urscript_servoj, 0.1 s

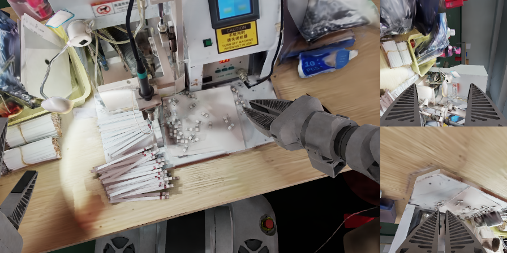R joints -59 -59 -32 -113 -126 51 -13, 593 -138 45, 52 49 -70, -69 72 0, 12. L joints 127 -9 -8 -168 -96 10 56, 439 246 241, 94 -1 -34, 34 1 94, 119. Camera 285 -12 798, 33 0 -94, 1 -100 0
servoj([-1.0227, -1.0287, -0.5666, -1.9642, -2.1982, 0.8967, -0.2207]) # right
rq_move(229) # right
servoj([2.2128, -0.1617, -0.1392, -2.9305, -1.6821, 0.1809, 0.9730]) # left
rq_move(2) # left

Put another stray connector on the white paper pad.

servoj([-1.0176, -1.0258, -0.5618, -1.9664, -2.1916, 0.9059, -0.2148]) # right
